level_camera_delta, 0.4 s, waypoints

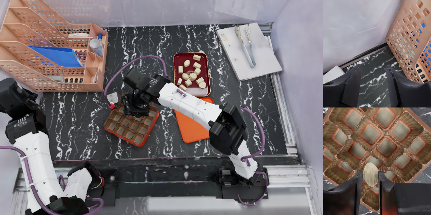R -108 797 262, -54 83 -16, -23 4 97, 24. L -498 649 262, -78 42 46, 45 -13 88, 40. Camera 894, 0 94 34, 100 1 0

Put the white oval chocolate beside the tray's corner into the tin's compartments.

R498494500503503501489 L500500500500500500501
